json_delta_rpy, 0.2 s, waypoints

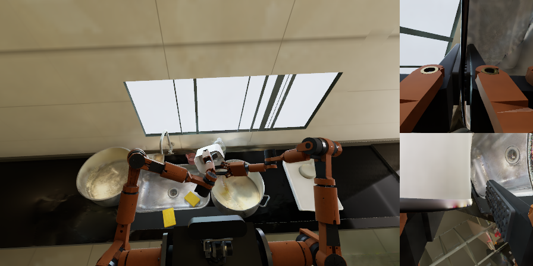R 454 -59 301, 24 85 -47, -41 -35 -84, 38. L 533 -10 390, 80 0 -60, -57 -32 -76, 3. Camera -63 39 1269, 65 -1 -76, -4 -100 -2

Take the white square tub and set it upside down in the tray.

{"right": {"grip": 0.54}, "left": {"position": {"x": 0.6, "y": 1.6, "z": 1.6}, "rotation": {"roll": 0.0, "pitch": 0.0, "yaw": -0.3}, "grip": 0.00}}
